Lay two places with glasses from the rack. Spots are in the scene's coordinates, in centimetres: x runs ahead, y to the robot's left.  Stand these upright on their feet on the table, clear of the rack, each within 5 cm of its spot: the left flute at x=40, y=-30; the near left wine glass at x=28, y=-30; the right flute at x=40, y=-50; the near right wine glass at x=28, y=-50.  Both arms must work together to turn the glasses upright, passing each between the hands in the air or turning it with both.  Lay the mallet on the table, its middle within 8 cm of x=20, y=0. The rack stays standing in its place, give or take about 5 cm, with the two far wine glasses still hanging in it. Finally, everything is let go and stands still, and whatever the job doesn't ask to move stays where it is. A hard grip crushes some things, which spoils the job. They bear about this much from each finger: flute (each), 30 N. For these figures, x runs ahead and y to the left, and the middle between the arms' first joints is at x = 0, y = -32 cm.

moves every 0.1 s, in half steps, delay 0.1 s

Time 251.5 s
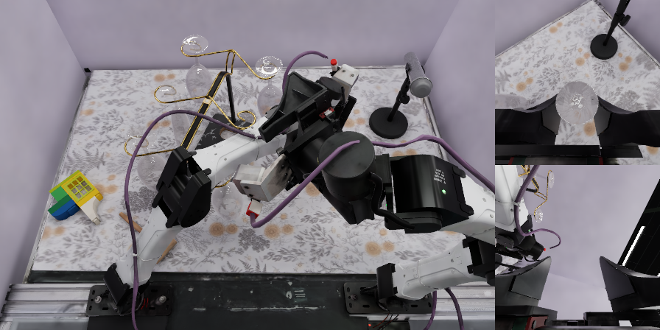C559 R514607342450517585474404504090 L548687401551548571581501441050

R496572479505502472500 L494506497500500498500
R504578476508504469500 L492510497501500496500
R512574476510506469500 L491510494
R518576479511508470500 L493498495503500492500
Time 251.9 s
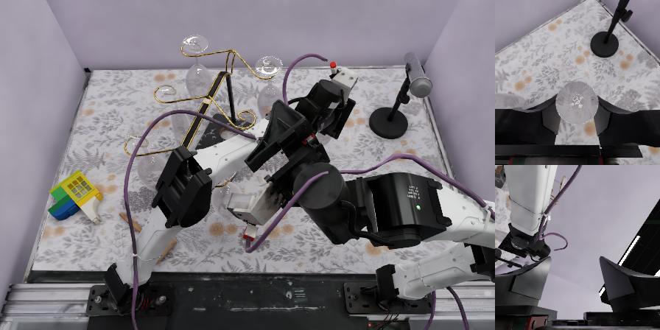C559 R510621337452523584458409501090 L548690400551548571581501441050

R520576479511510470500 L493498495503500492500
R518580481512510468500 L493502495503500492500
R518554489508510479500 L494502497
R514556490510510479500 L496500497
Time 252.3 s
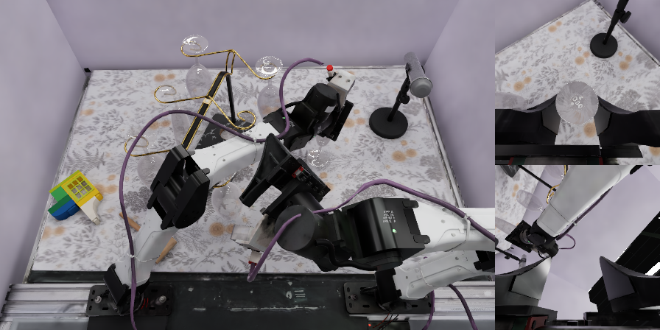C559 R510634333456526586443418496090 L548690400553546572581500441050

R510562490512510478500 L496500497
R503580484513508470500 L497502495
R493586483514506466500 L494500497498500500540
R489584484516506464500 L494500497498500500540
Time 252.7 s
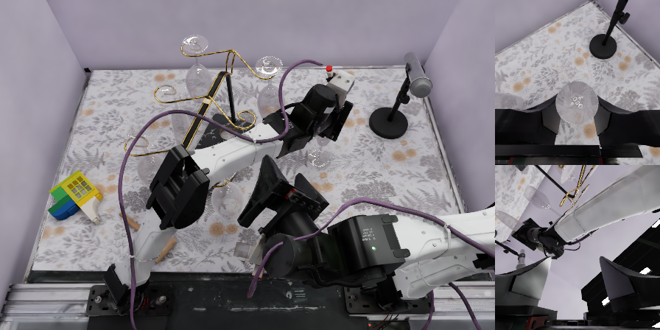C559 R509645330461528588433426493090 L548690400553545572581500441057

R490576488516508466500 L494500497498500500534
R483572491518508467500 L494498497
R475568494518508467500 L496496499
R474562495518506469500 L498494502
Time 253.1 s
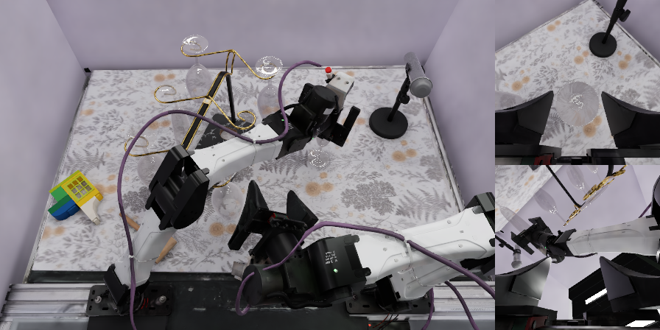C559 R505656328466529589422439489090 L547690399553546571580499441090

R466562496518506469500 L488482488
R462558497520506469500 L476472473
R462550499520506469500 L472464465
R455550504520506465500 L469452458
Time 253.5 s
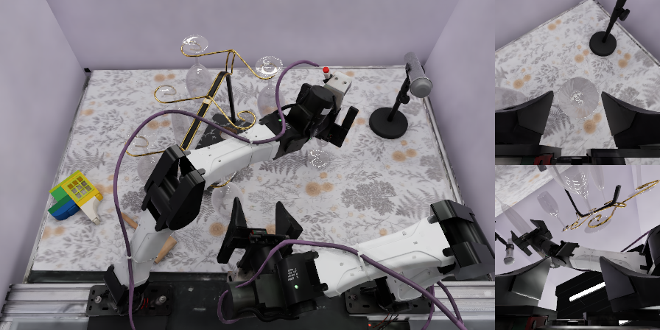C559 R497670327473528592411456487090 L544687396553546571580499441090

R452544510521506463500 L469450456
R457526513520506469500 L470472460
R453516524520510469500 L472470461507506507500
R454506541522512467500 L471466458512514512500
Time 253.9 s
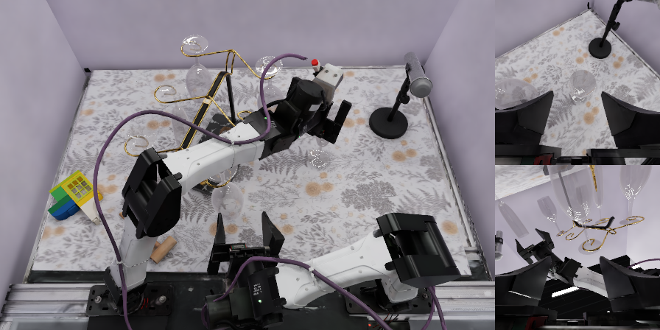C559 R490681326478527594405474485090 L539676392555542572581497441090

R458498543519514471500 L477470459514518515500
R463494558520516467500 L480450464522524512500
R463482571520518465500 L482440466527528509500
R468474576520520467500 L481450470527528509500
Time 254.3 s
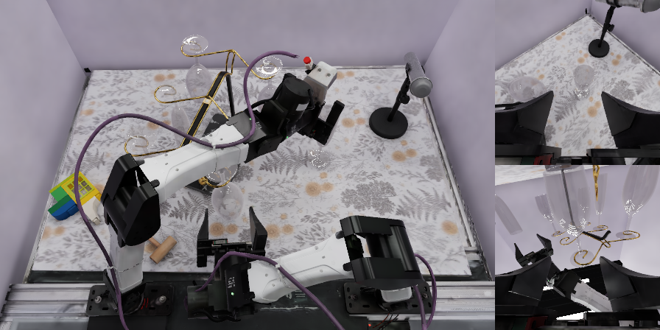C559 R483685333487524596401488490090 L533668387559538571576504435090

R480472557519514475500 L473448471531526508500
R490474531513508482500 L464446471533524508500
R498476510511502486500 L457450470533522508500
R500478502508502489500 L448450471533518506500
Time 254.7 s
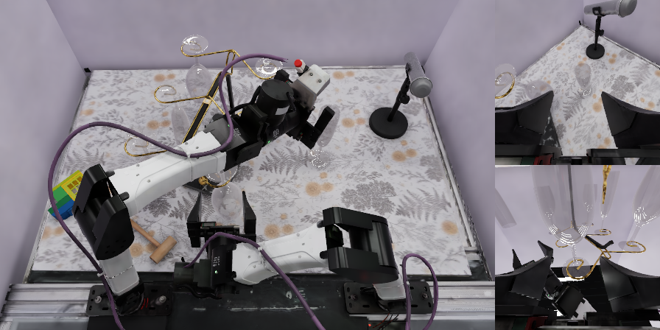C559 R481684341495521598400496496090 L527659381566530569568514428090

R502478502508502491500 L444452472534516504500
R502478502507502493500 L442462470534516504500
R502480502507502493500 L445464466534516504500
R502488502505502495500 L447466466534516504500
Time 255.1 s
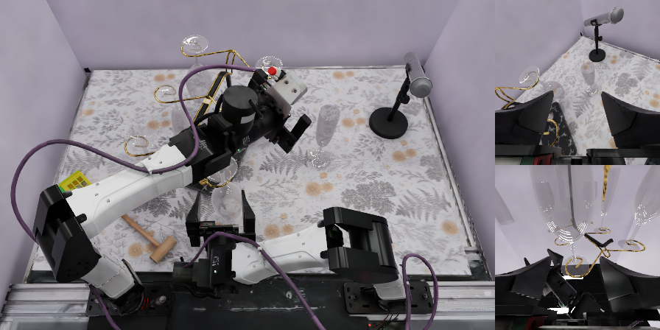C559 R480682341496518598400497496090 L515650374571519568564524427091

R502492502 L448466462536516504500
L471480479526514505500
R502504502 L470484474527512507500
R502506502 L470488472527512507500
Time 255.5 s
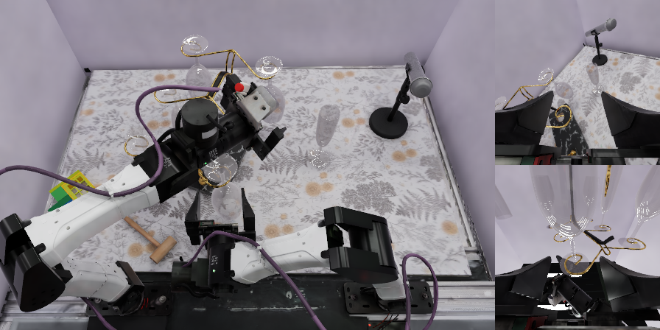C559 R480681341496517599400500496090 L506642368575507566561533428091

R500504500 L461500467527512509500
L468496474523510508500
L477488480523510506500
L486496485519508507500
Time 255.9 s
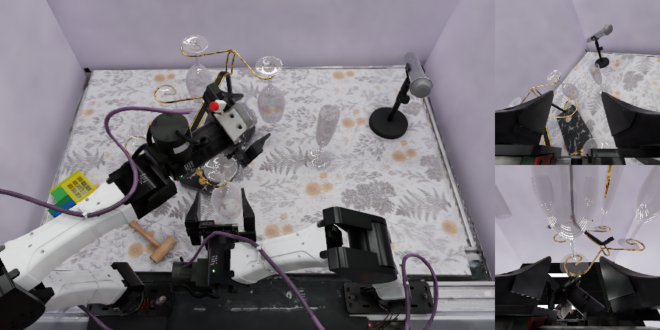C559 R480681341496517599400500496090 L498638362577499563558541430091

L490512488517508509500
L494514491513506508500
L497512495513506508500
L500512498511504508500
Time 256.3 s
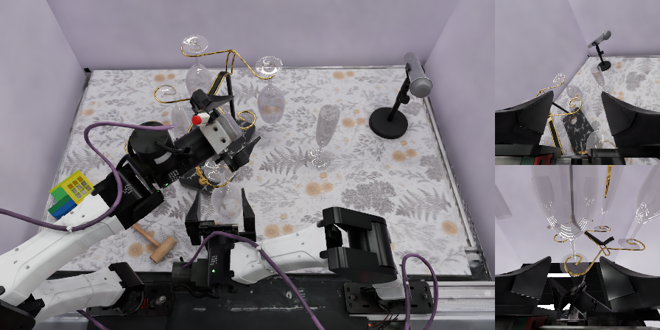C559 R480681341496517599400500497090 L494636358579494561556546431091

L502514502508504510500
L502518502506502509500
L504518503506502509500
L504520503505502509500
